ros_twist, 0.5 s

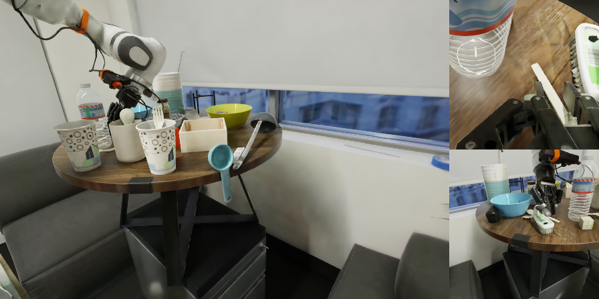R 462 206 29, -54 32 -78, 25 95 21, 28. Camera 72 -587 246, 74 55 -37, 58 -81 -5

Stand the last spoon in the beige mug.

twist: {linear: {x: 0.000, y: 0.000, z: 0.000}, angular: {x: 0.00, y: 0.00, z: 0.00}}
gripper: {position: 0.028}
